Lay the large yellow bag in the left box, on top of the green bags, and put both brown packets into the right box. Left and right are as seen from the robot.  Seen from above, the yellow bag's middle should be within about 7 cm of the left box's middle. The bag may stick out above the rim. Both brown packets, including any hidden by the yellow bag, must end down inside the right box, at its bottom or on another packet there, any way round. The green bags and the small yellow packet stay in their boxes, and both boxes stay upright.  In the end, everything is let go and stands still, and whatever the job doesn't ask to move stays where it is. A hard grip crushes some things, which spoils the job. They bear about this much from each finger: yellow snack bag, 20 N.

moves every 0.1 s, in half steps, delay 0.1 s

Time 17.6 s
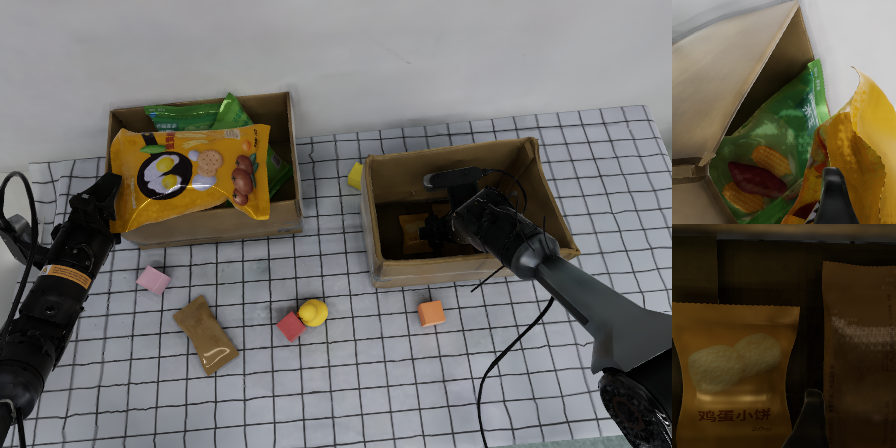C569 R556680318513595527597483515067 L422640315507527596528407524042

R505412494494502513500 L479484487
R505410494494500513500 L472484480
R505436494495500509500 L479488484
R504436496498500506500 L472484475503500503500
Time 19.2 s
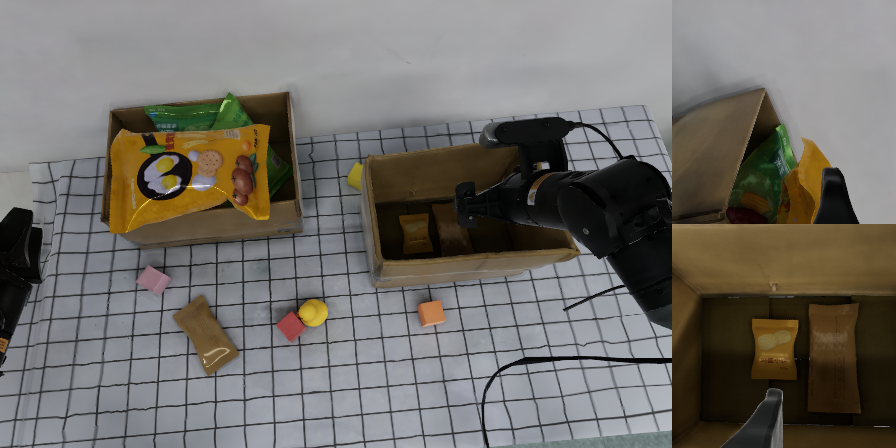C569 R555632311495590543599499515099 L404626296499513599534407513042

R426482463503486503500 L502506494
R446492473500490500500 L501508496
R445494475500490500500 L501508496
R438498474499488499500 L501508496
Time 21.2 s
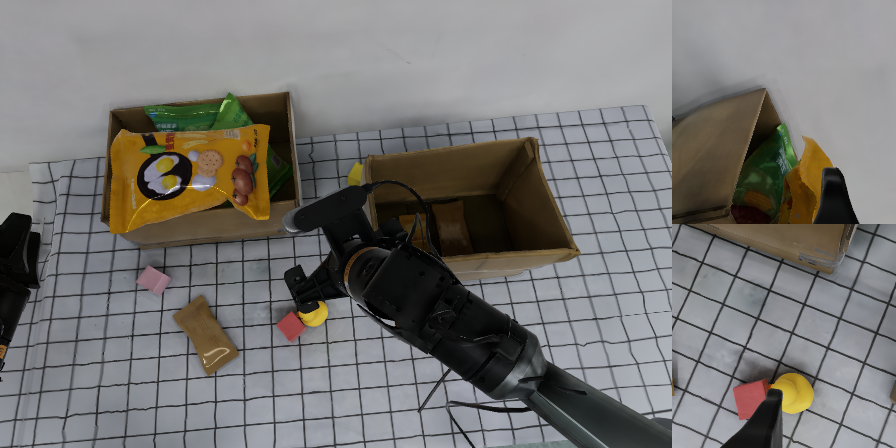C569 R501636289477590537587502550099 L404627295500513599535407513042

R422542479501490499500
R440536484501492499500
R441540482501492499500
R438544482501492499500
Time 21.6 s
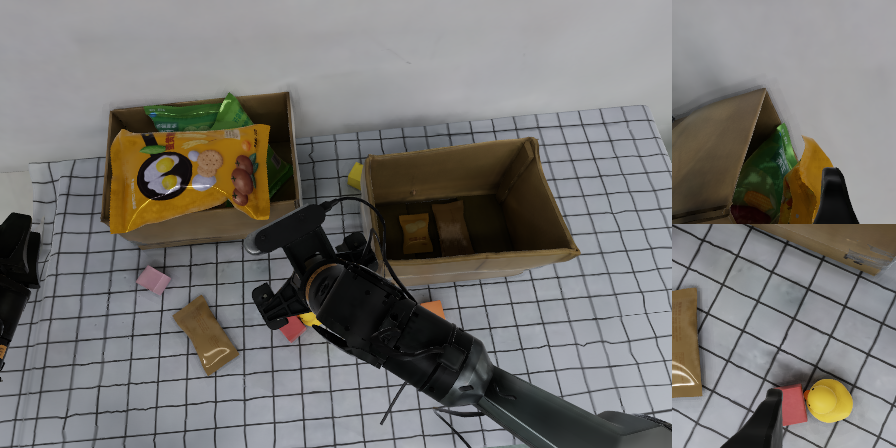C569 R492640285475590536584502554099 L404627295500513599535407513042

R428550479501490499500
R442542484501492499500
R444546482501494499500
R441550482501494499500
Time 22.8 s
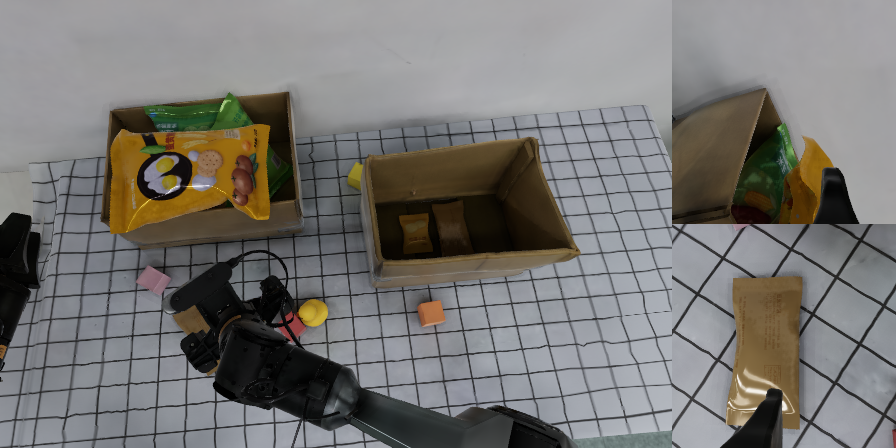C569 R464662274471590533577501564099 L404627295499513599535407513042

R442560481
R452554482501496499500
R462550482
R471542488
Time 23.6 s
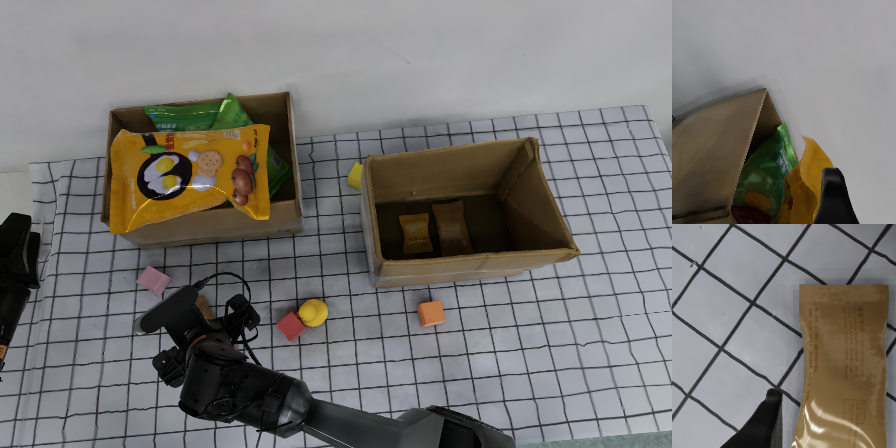C569 R451674269469589533575502566099 L404627295499513599535407513042

R493528493
R494526495
R494526495
R494526495
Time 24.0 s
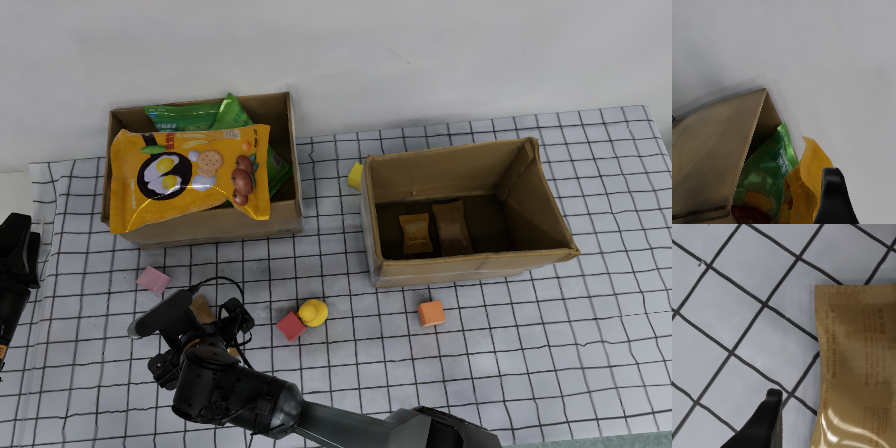C569 R449676269469589533575502566099 L404627295499513599535407513042

R500522497
R503518497
R504514498
R504514498
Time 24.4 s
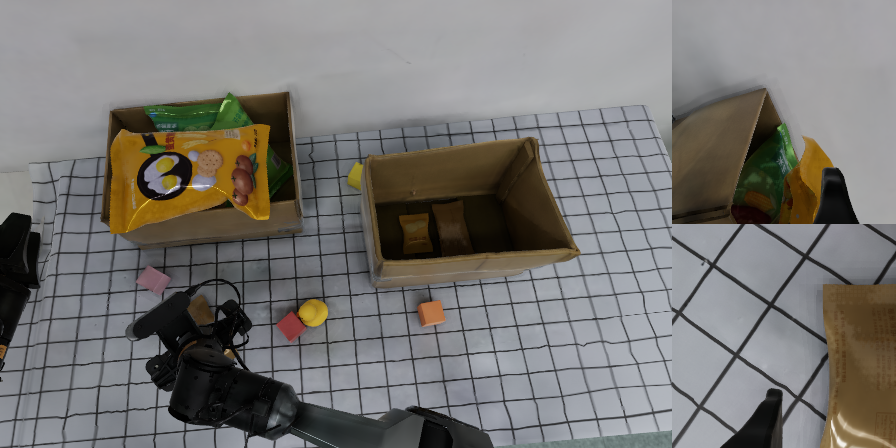C569 R448677268469589533575502566099 L404627295499513599535407513042

R505514497
R507516498
R504514498
R506512500
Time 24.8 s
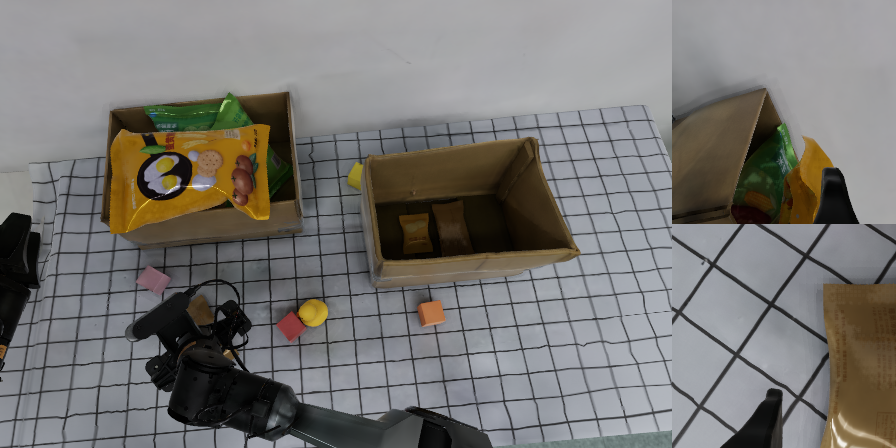C569 R448678268470589533575501566099 L404627295499513599535407513042

R503508500
hold
hold
hold
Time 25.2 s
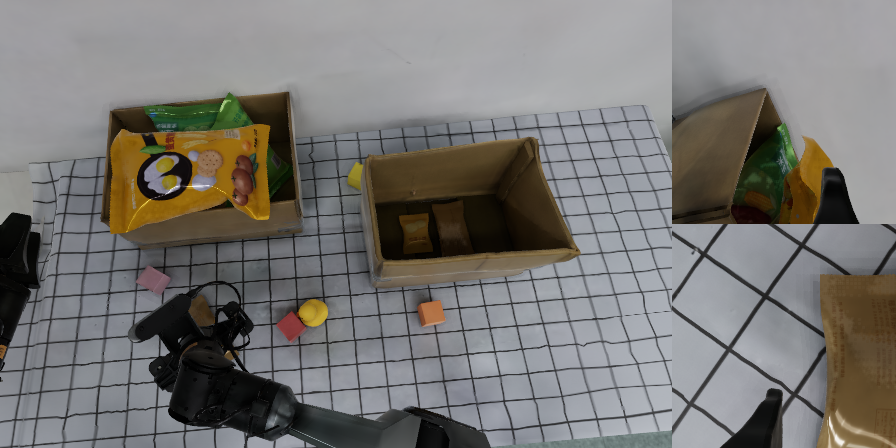C569 R449679268471590533575500566099 L404627295499513599535407513042

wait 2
R496512502500502503500
R493526505
R490534505503502503500
R490534505
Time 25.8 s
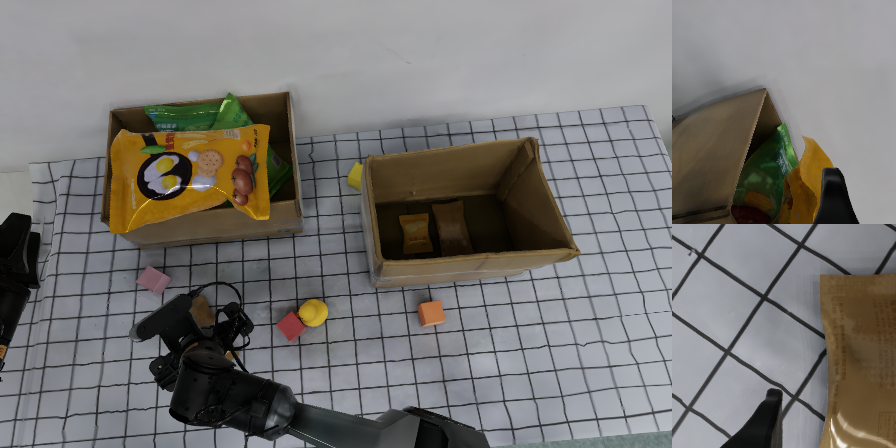C569 R448681268471590533576500565099 L404627295499513599535407513042

R490530505
R492524503502500504500
R492520503
R489516503
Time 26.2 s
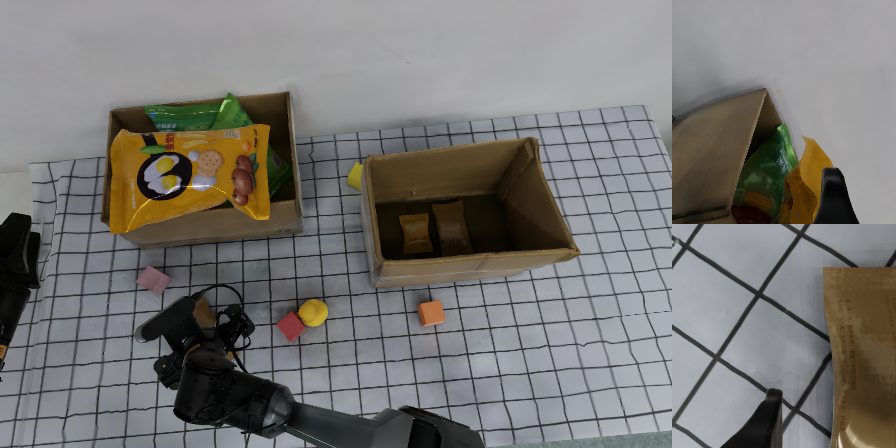C569 R448686269472589534577500564099 L404627295499513599535407513042

R489512503
R492512503502500504500
R493508502
R493502502
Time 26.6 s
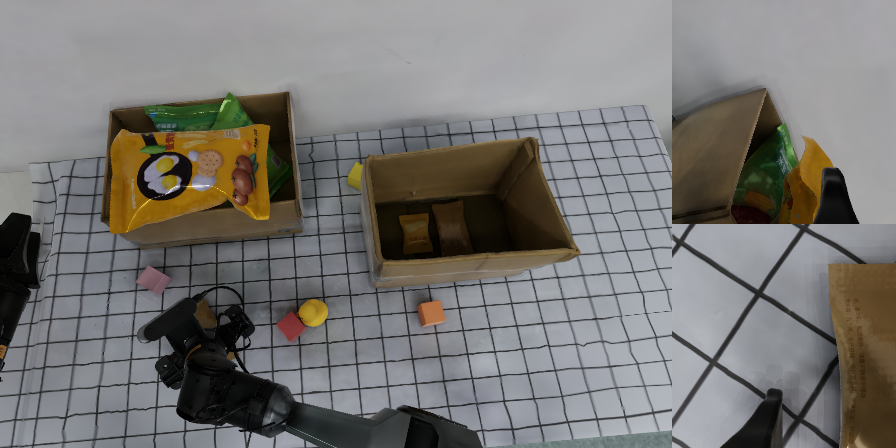C569 R447688269471589535577500564099 L404627295499513599535407513042

R496500502
R496498502
R496498502501498501460
R494496500500498503460
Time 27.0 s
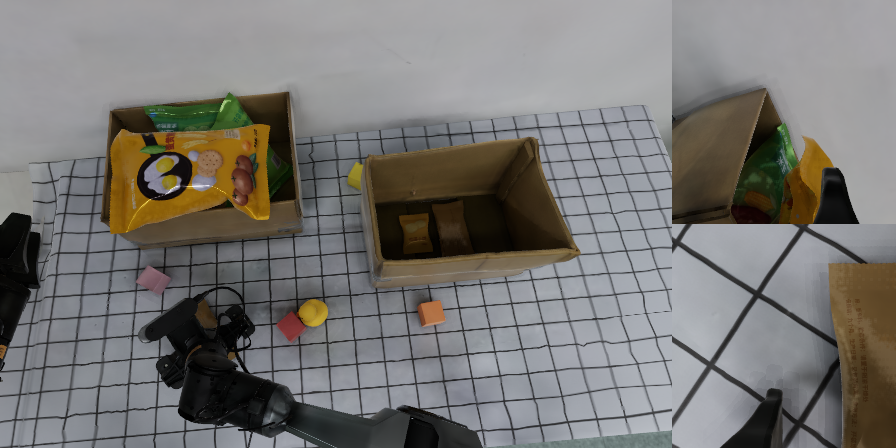C569 R447689269471589535577500564093 L404627295499513599535407513042

R496496502500498503460
R496496502500500503475
R499496501501500501487
R500496500500500500494
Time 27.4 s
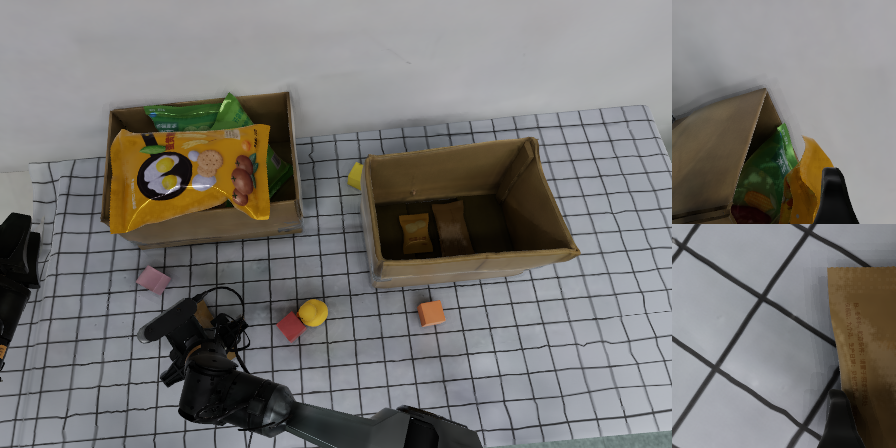C569 R447689269470589535577501564048 L404627295499513599535407513042

R500496500500500500495
R500496500500500500495
R500496500500500500505
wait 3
R503470500500500500490
R507444501
R519406506
R530378511
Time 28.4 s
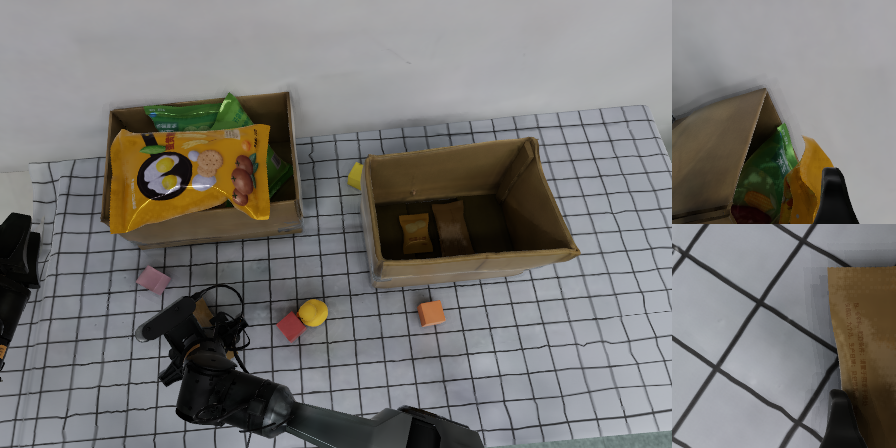C569 R447685269470589536577500564047 L404627295499513599535407513042

R554370521497502500490
R571376528
R592398541496506496490
R602412545497508495490
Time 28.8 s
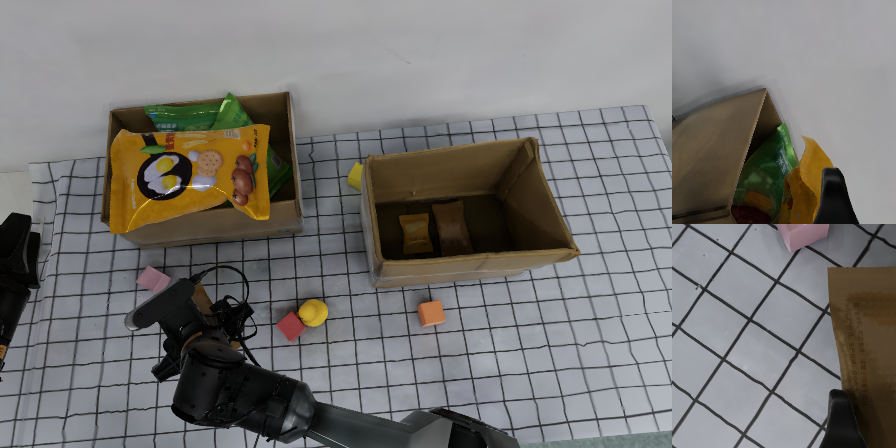C569 R454663272469588536577501564047 L404627295499513599535407513042

R612424546497510495490
R615428546497512497490
R603442541499512499490
R591454536499510499490
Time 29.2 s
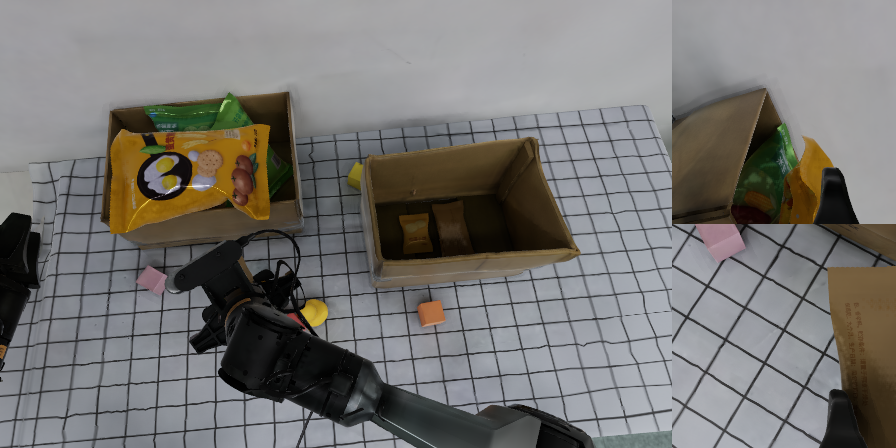C569 R472648279472589537580500559047 L404627295499513599535407513042

R580464531497508500490
R555478522497506500490
R555480522499508501490
R562478523500508500490
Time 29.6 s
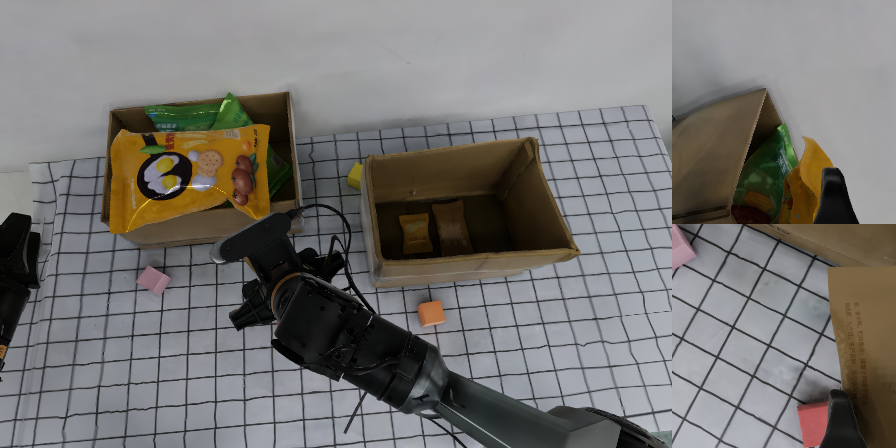C569 R484641284474589538583501555047 L404627295499513599535407513042

R575476527500510500490
R557480524499508501490
R557482524499508501490
R564482525499510501490
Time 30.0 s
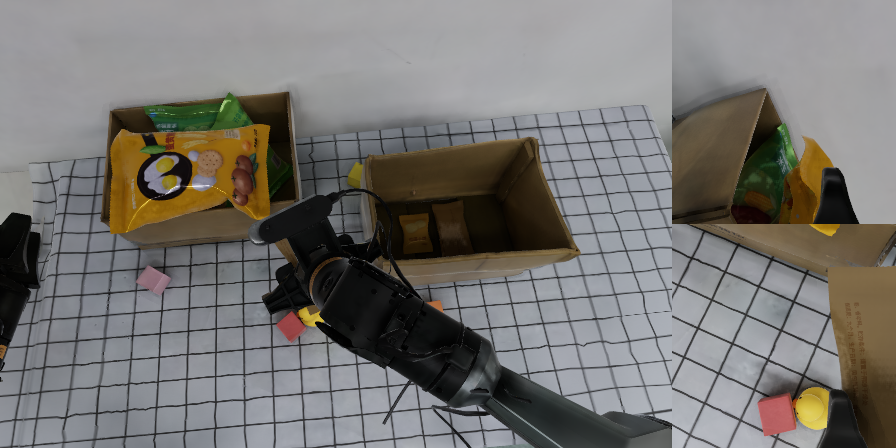C569 R494636288476589540586500551047 L404627295499513599535407513042

R578482526499512499490
R561486522500510500490
R562488520499510499490
R571492520499512499490
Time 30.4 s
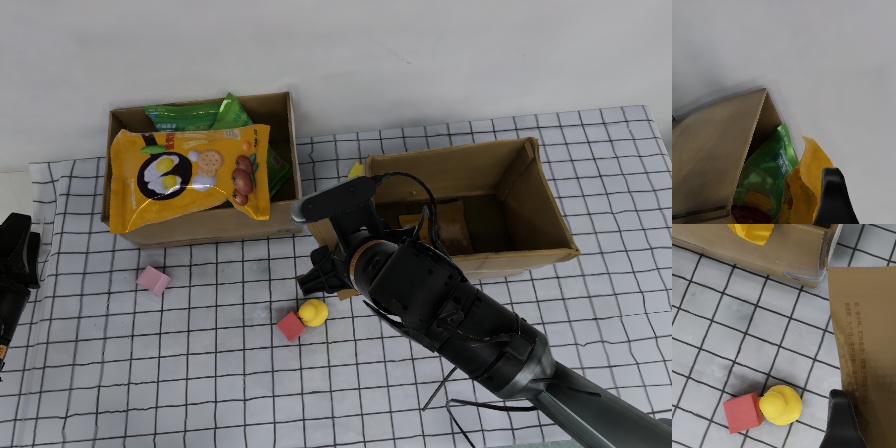C569 R505632292478588541589501545047 L404627295499513599535407513042

R582490525499514499490
R565492517499510499490
R563494519499510499490
R571496520497512497490
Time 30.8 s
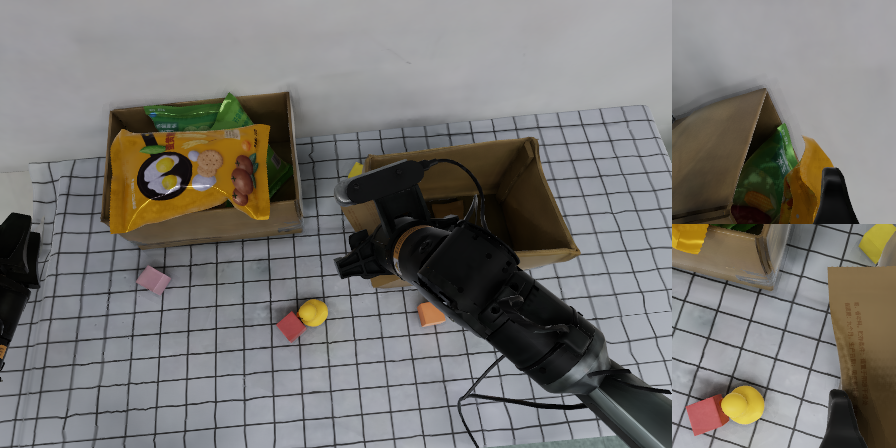C569 R516629296481588543592500539047 L404627295499513599535407513042

R584496523497514497490
R565498517499512499490
R565502517499512499490
R571504520499514499490
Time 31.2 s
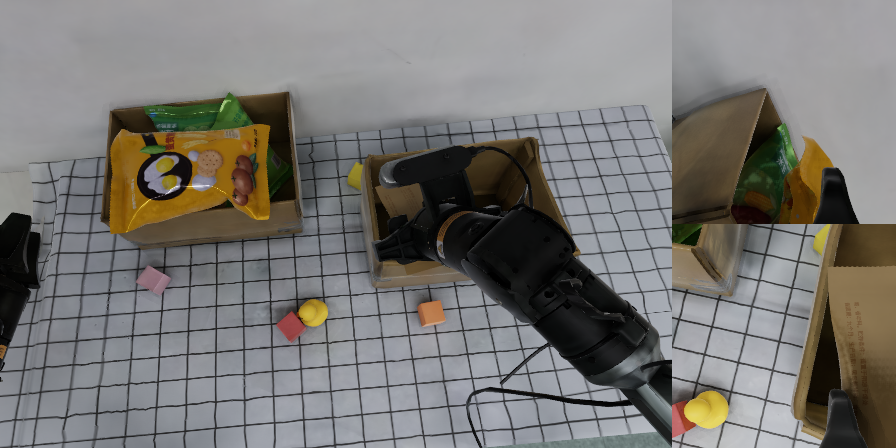C569 R527627299485588545595500532047 L404627295499513599535407513042

R584504526499516499490
R562502520499512499490
R561506522499510499490
R565510526499512499490
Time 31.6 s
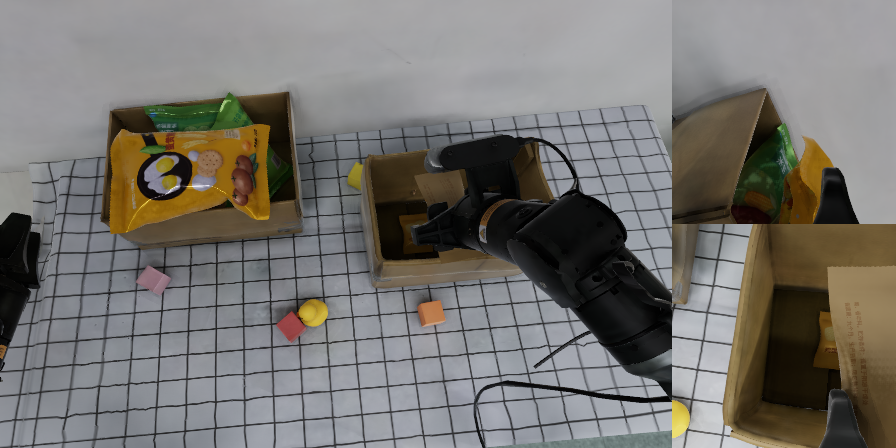C569 R539627303490588546597498525047 L404627295499513599535407513042

R580514531499516499490
R560510526500512500490
R550524531497510497490
R546538538494508498490
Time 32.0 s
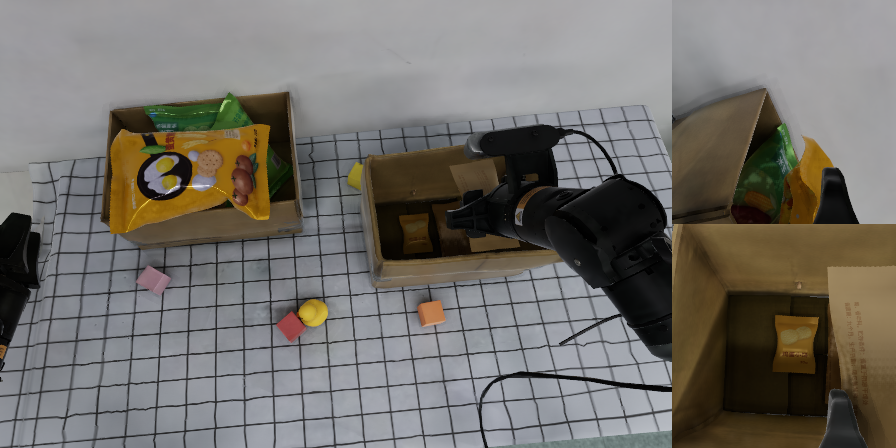C569 R550628307495589546598497517047 L404627295499513599535407513042

R554552548491510498490
R538548536491506498490
R513564530486502495490
R493578529478500494490
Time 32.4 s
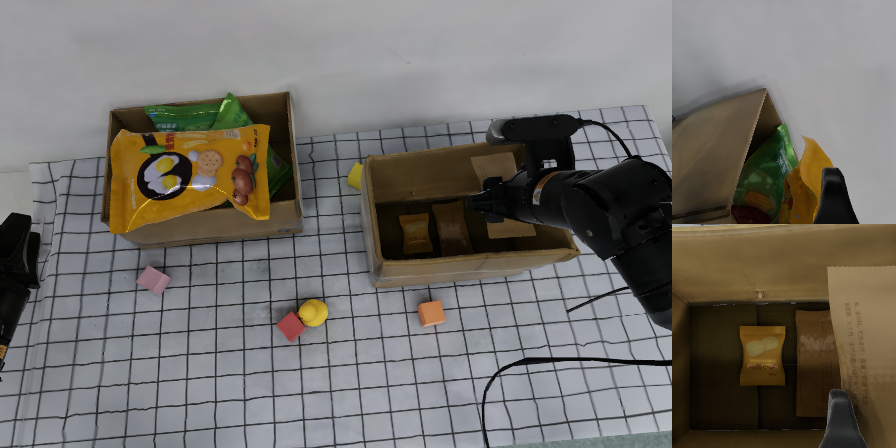C569 R558633313499590543599496512047 L404627295499513599535407513042

R484592534473500492490
R489572525477500493490
R496576510478500494490
R500582503478500494490
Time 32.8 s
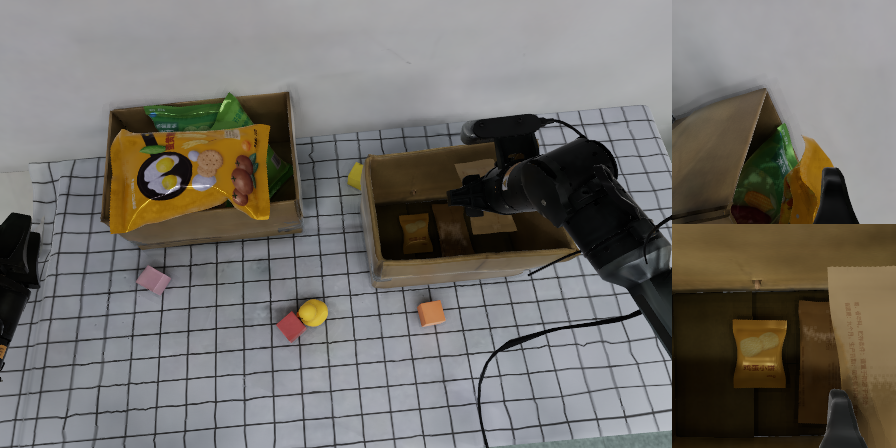C569 R556644317502594533599493513047 L404627295499513599535407513042

R501596501476502494490
R501580501480502496490
R503584500485502492505
R504584498491502492500
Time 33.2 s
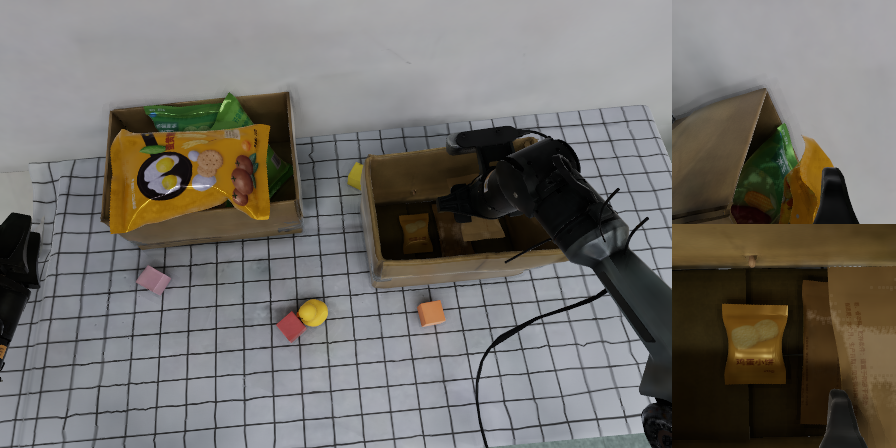C569 R555655317505597524599491514047 L404627295499513599535407513042

R503588500494502492500
R504582501495502490500
R501558501497500495500
R499550501501500496500
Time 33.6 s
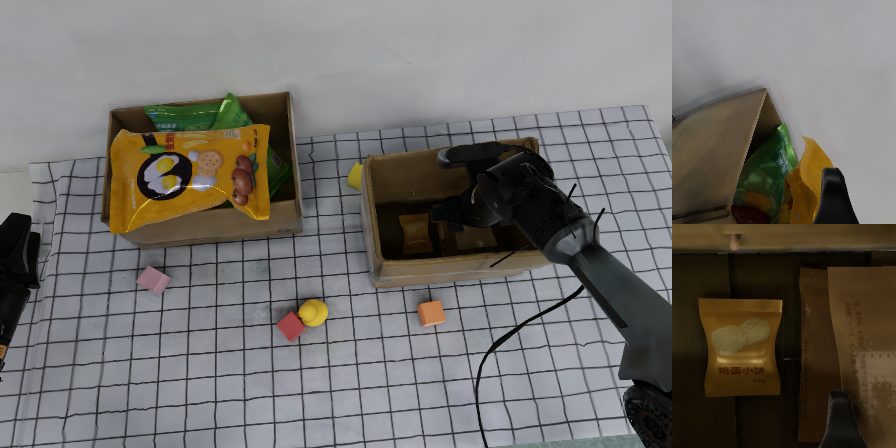C569 R557666317509597521598487514047 L404627295499513599535407513042

R499546501505500497500
R499546501507498495500
R500544500507498495500
R500538500505498497500
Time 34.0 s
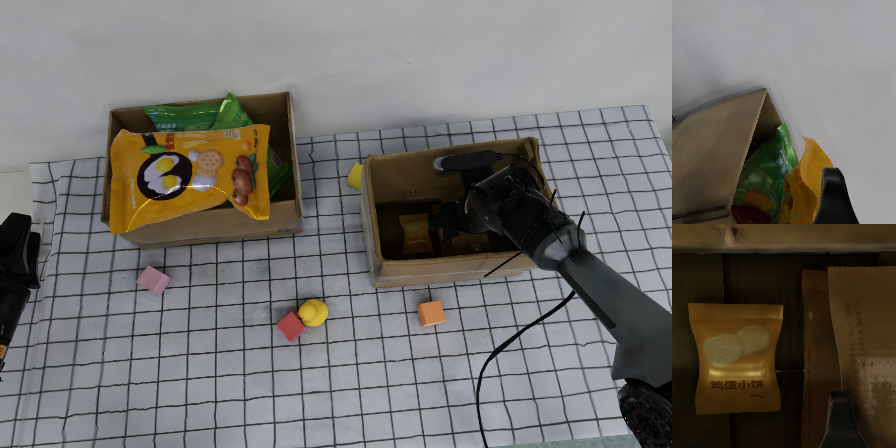C569 R557671317511596525598485514047 L404627295499513599535407513042

R500536500
R500534500504500498500
R499534499
R499532499503500497500
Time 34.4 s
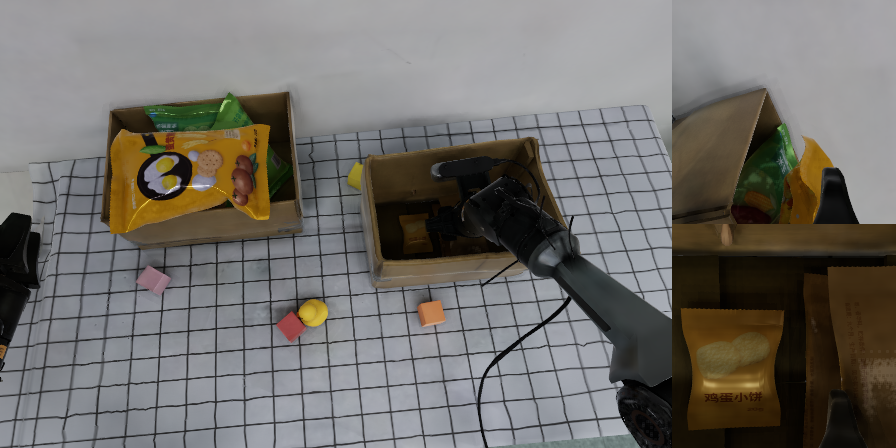C569 R557674318512595528598484513047 L404627295499513599535407513042

R499526499
R500522497
R500520497
R500520494
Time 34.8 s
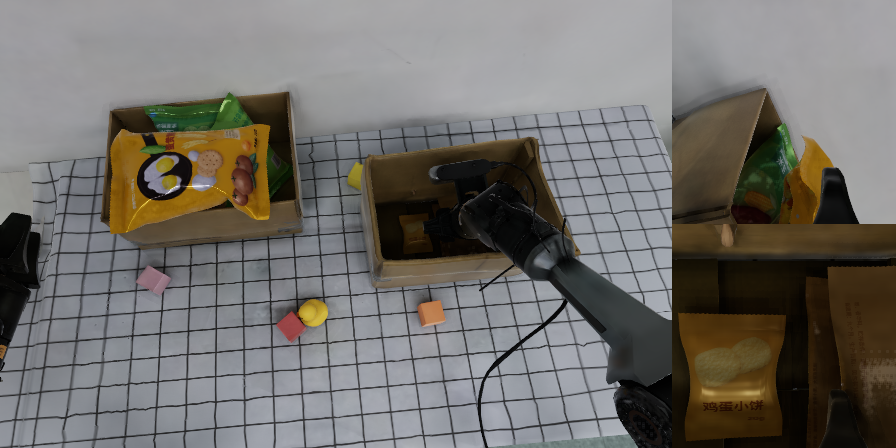C569 R556675318512595530598483513047 L404627295499513599535407513042

R500520494
R501516496
R500510497
hold
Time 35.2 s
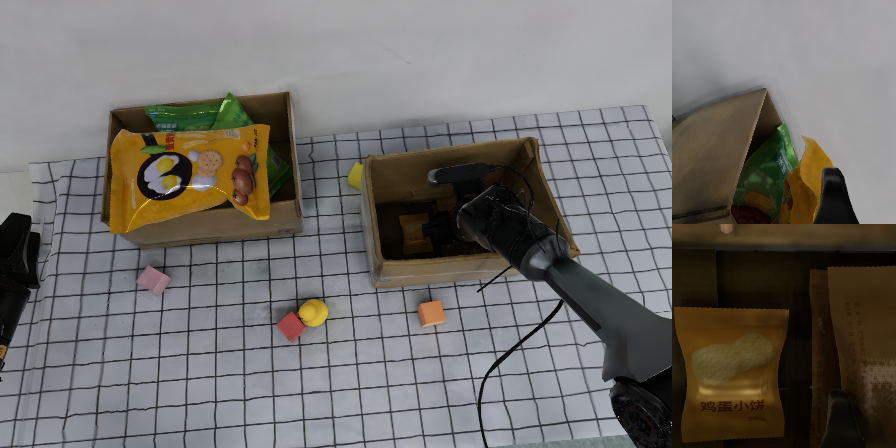C569 R556677318513595529598483513047 L404627295499513599535407513042

hold
hold
hold
R500500500500500500521
R500500500500500500521
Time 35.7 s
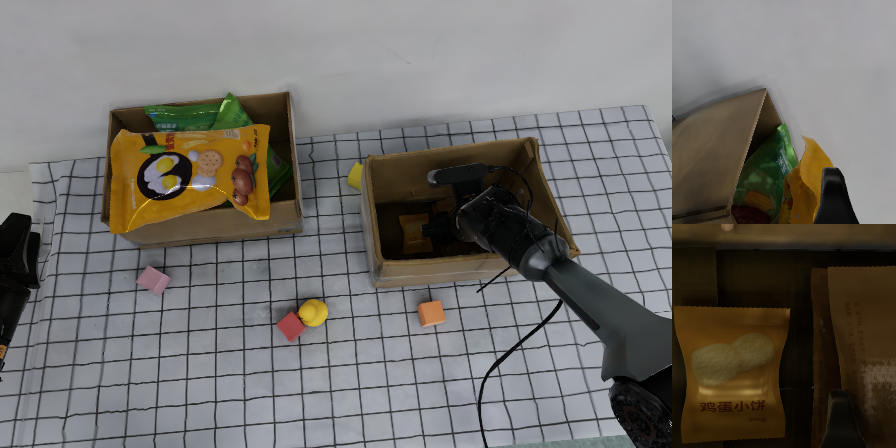C569 R556677317513595529598483513051 L404627295499513599535407513042

R500500500500500500514
hold
hold
hold
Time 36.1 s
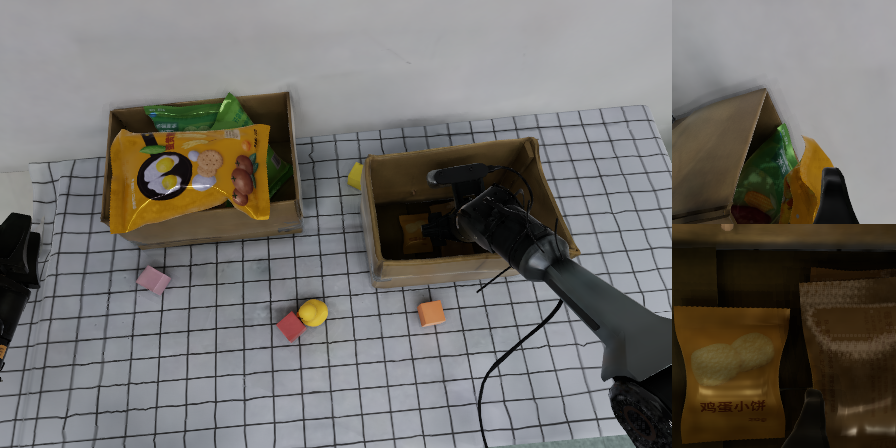C569 R556677318513595529598483513067 L404627295499513599535407513042

hold
R501474499490500502500
R501448496483502504500
R502408494482502508500
R504380493485502514500
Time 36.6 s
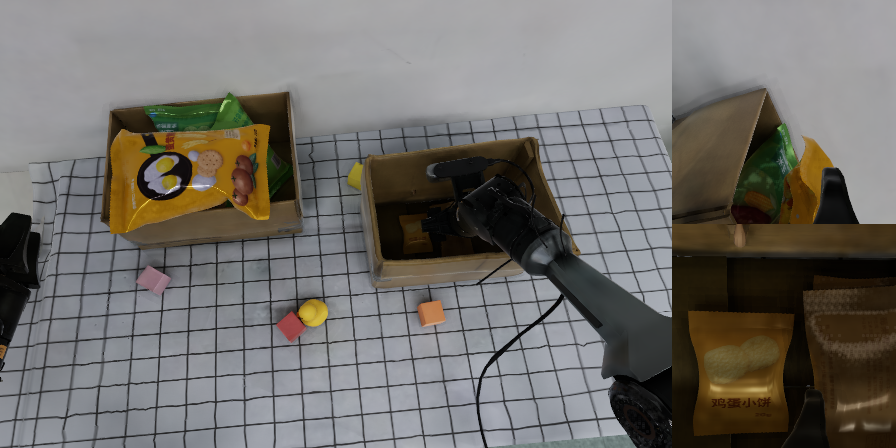C569 R555673318511596526598485514067 L404627295499513599535407513042

R505360497502502515500
R503346500519500517500
R512360471526500515500
R522378442531500514500
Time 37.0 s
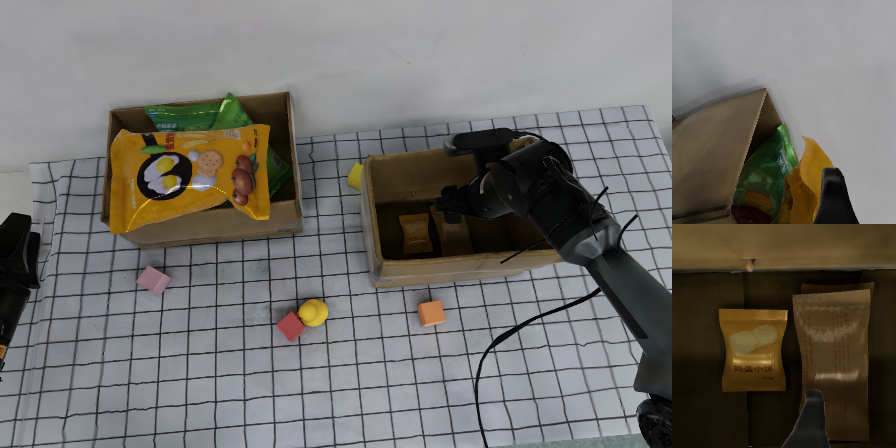C569 R555653318505596527599491513067 L404627295499513599535407513042

R525420439523500510500
R516456458517500507500
R508478475512500505500
R505486483507500504500
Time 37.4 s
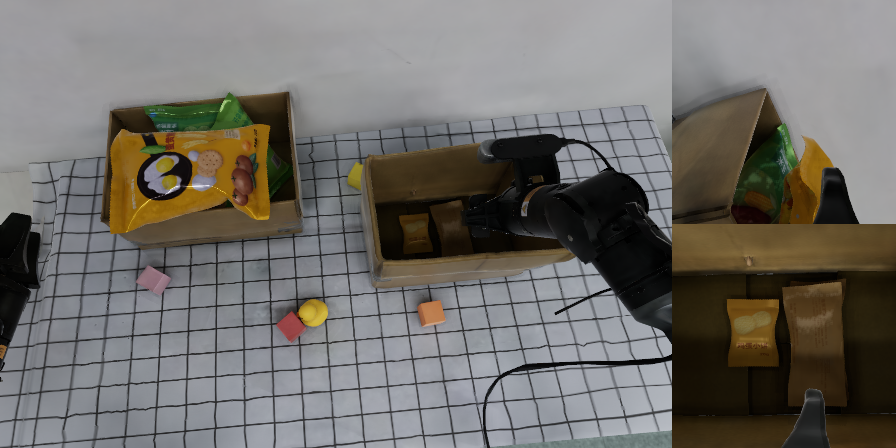C569 R559641310500593538599494512067 L404627295499513599535407513042

R506484484507500504500
R506484484510500504500
R505482486510500504500
R502484491507500504500
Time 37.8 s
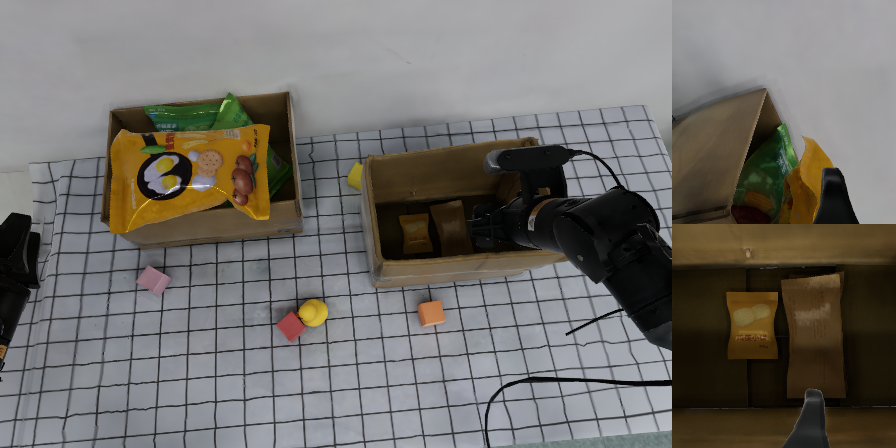C569 R560641307500592540599495512067 L404627295499513599535407513042

R501486496506500502500
R501486499
R500488500
R500486500
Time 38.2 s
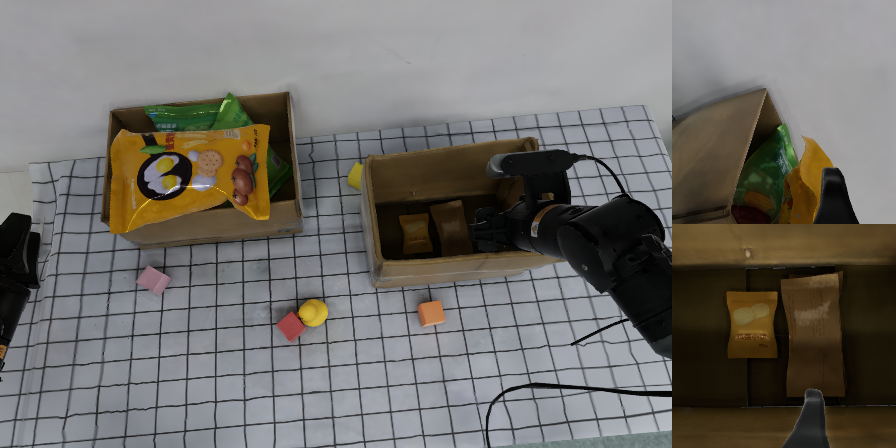C569 R560641306499591541599495512067 L404627295499513599535407513042

R500486500
R500490500
R500494500
hold
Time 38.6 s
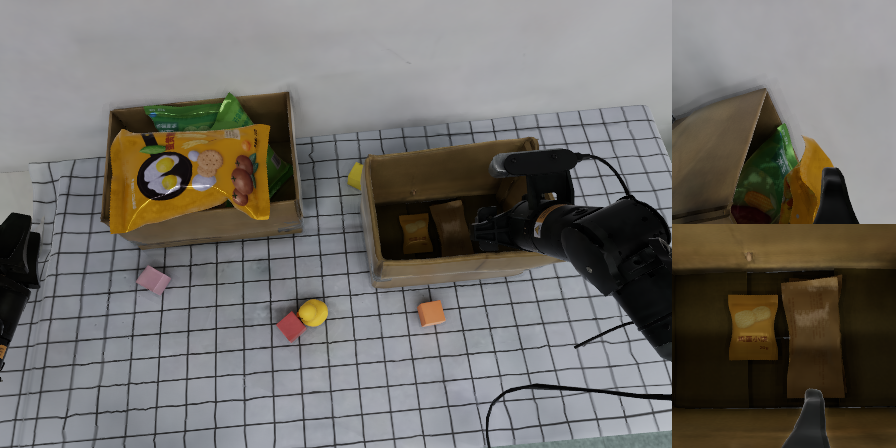C569 R560639306499590543599496512067 L404627295499513599535407513042

hold
hold
hold
hold
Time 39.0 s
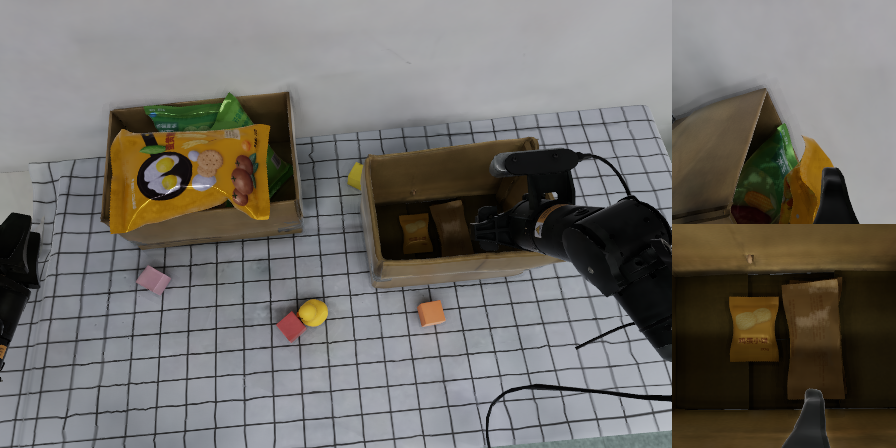C569 R560639306498590543599496512067 L404627295499513599535407513042

hold
hold
hold
hold
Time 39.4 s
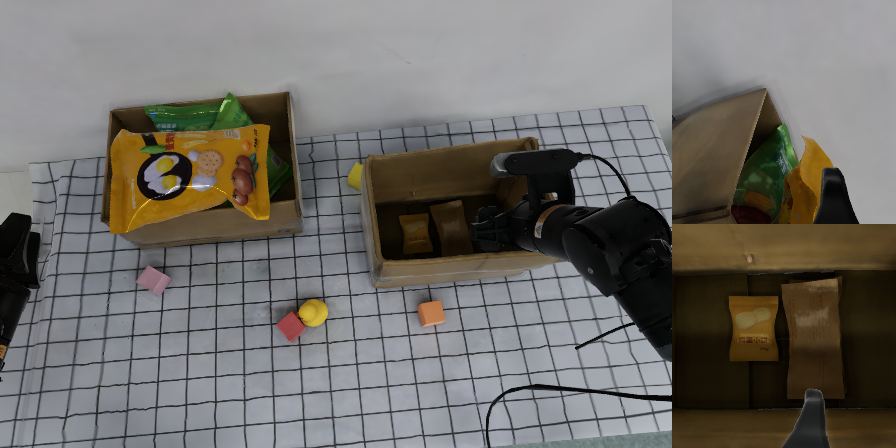C569 R560639306498590543599496512067 L404627295499513599535407513042

hold
hold
hold
hold
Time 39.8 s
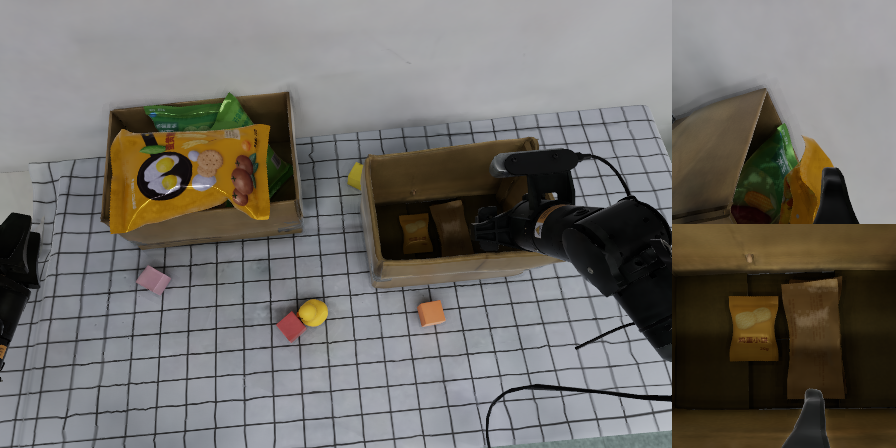C569 R560639306498590543599496512067 L404627295499513599535407513042

done
